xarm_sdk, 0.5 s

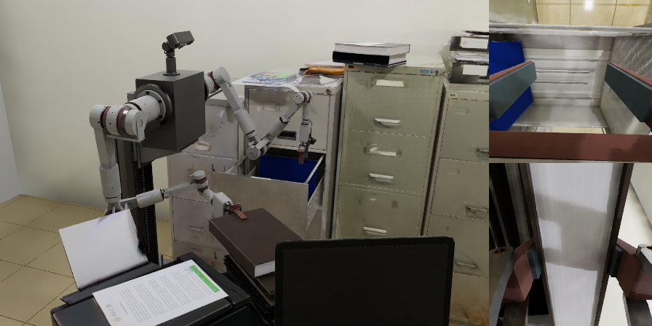R 423 -322 279, 76 -65 -2, 3 1 100, 47. L 467 395 273, -2 0 -100, -1 -100 0, 78. Camera 902 -1615 1007, -32 88 -34, 94 34 0
right.set_servo_cartesian([423.2, -322.5, 278.6, 91.2, 1.6, 49.7])
right.set_gripper_position(506)
left.set_servo_cartesian([467.5, 395.3, 273.0, -180.0, 1.3, -0.3])
left.set_gripper_position(850)

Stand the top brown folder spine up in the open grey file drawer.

right.set_servo_cartesian([422.8, -323.2, 309.8, 89.5, 0.2, 49.7])
right.set_gripper_position(28)
left.set_servo_cartesian([465.5, 397.3, 272.0, -180.0, 1.3, -0.3])
